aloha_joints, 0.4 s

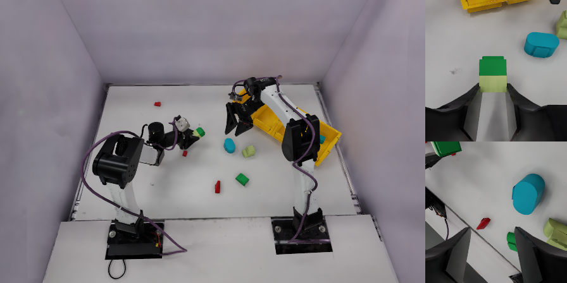R joints 18 131 120 -72 -38 4, 376 -65 119, -12 61 -78, 24 -74 -62, 54. L joints -14 109 39 56 46 11, 390 91 73, 48 -86 -18, -87 -49 -1, 31. Camera -159 38 931, 51 -2 -86, -2 -100 1
[-0.250, 1.910, 0.687, 0.969, 0.805, 0.192, 0.33, 0.318, 2.290, 2.088, -1.265, -0.672, 0.074, 0.57]

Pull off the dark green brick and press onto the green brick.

[-0.213, 2.040, 0.674, 1.333, 1.093, 0.145, 0.00, 0.329, 2.366, 2.101, -1.086, -0.975, 0.129, 0.57]
